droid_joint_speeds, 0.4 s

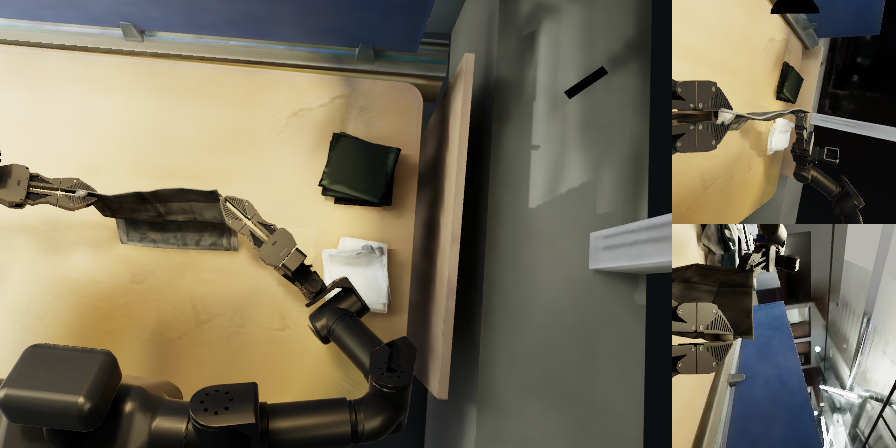R joints -41 -80 91 -114 -66 -49 14, 423 -153 234, 59 80 9, 80 -58 -14, 9. L joints -23 58 -15 -110 45 35 -70, 410 143 241, 1 -92 -40, -98 -8 17, 9. Camera 249 -408 1435, 13 1 -99, 9 -100 0

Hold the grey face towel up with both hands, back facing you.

[-0.10, 0.15, -0.08, 0.09, -0.22, 0.33, -0.08, 1.00, -0.44, -0.29, -0.35, 0.60, -0.25, 0.04, -0.29, 0.48]
